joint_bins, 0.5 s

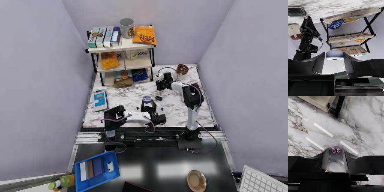R joints 18 121 76 -3 -13 -15, 473 -114 21, 55 43 -72, 62 -79 0, 47. L joints -78 105 65 -46 -67 103, 236 19 165, 91 17 -38, -12 98 15, 63. Camera -166 47 964, 49 0 -87, -1 -100 0

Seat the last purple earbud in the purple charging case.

128 129 128 128 129 129 80 128 128 128 128 128 128 54
